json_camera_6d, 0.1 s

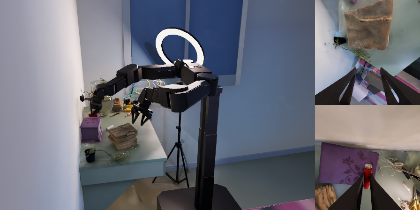R -406 55 1808, -36 86 37, -24 -46 85, 15. L -110 98 1600, -36 93 9, 75 23 62, 57. Base. Camera 807, 0 -94 -34
{"right": {"position": [-0.406, 0.055, 1.808], "rotation": [-0.901, -0.218, -0.375, -0.243, -0.464, 0.852], "gripper": 0.015}, "left": {"position": [-0.110, 0.098, 1.600], "rotation": [-0.553, -0.292, 0.780, 0.751, 0.230, 0.619], "gripper": 0.057}, "base": [0.000, 0.000, 0.000]}

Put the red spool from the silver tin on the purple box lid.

{"right": {"position": [-0.407, 0.057, 1.809], "rotation": [-0.902, -0.217, -0.373, -0.240, -0.464, 0.852], "gripper": 0.007}, "left": {"position": [-0.110, 0.098, 1.600], "rotation": [-0.554, -0.293, 0.779, 0.750, 0.231, 0.620], "gripper": 0.058}, "base": [0.000, 0.000, -0.001]}
